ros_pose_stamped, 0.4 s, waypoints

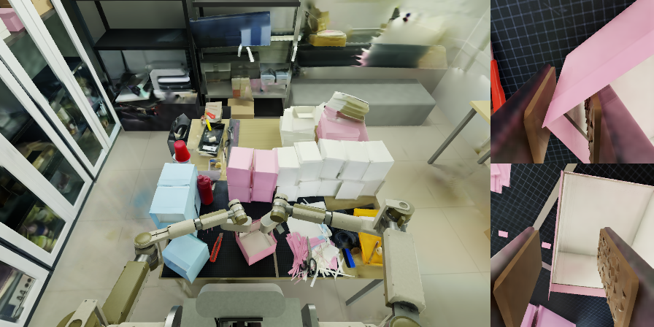R 473 -134 197, 5 4 -100, -59 81 0, 34. L 503 36 82, 0 -1 -100, -15 -99 0, 16. Camera -59 -9 1301, 65 0 -76, 0 -100 0
right_pose: {position: {x: 0.4730, y: -0.1342, z: 0.1971}, orientation: {x: -0.309, y: 0.951, z: 0.011, w: 0.031}}
right_gripper: {position: 0.0342}
left_pose: {position: {x: 0.5029, y: 0.0362, z: 0.0822}, orientation: {x: 0.997, y: -0.074, z: 0.002, w: 0.002}}
left_gripper: {position: 0.0163}

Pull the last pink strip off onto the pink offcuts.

right_pose: {position: {x: 0.5060, y: -0.1344, z: 0.1290}, orientation: {x: -0.239, y: 0.970, z: 0.009, w: 0.035}}
right_gripper: {position: 0.0333}
left_pose: {position: {x: 0.5028, y: 0.0360, z: 0.0822}, orientation: {x: 0.997, y: -0.074, z: 0.002, w: 0.002}}
left_gripper: {position: 0.0127}
